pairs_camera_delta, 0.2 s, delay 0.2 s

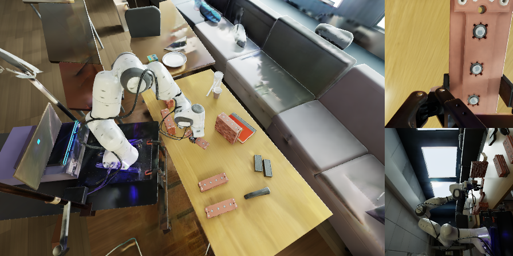R 31 80 1226, 0 55 84, 63 -65 42, 61. Camera 1173, 1 -54 -84

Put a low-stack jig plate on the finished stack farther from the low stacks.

position x=+18 y=+53 z=-52 rotation rx=+0.7 ry=-7.3 rz=-10.1 grip=-41
